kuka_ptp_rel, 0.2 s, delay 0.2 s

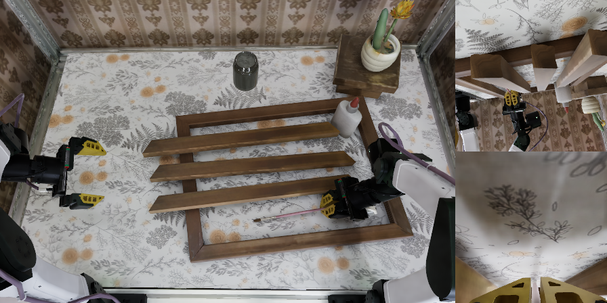R joints -3 94 46 -50 -38 76, 227 -216 31, -8 61 -79, -99 -13 0, 3. L joints 28 99 71 -82 49 -54, 275 306 141, 14 -77 -62, 99 7 14, 93. Camera -5 -5 855, 43 3 -90, 1 -100 -3

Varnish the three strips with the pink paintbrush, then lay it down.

R: PTP_REL {A1 -0.30, A2 -0.29, A3 -0.33, A4 0.18, A5 0.05, A6 -0.18}
R: GRIP(13.6)
L: GRIP(92.7)
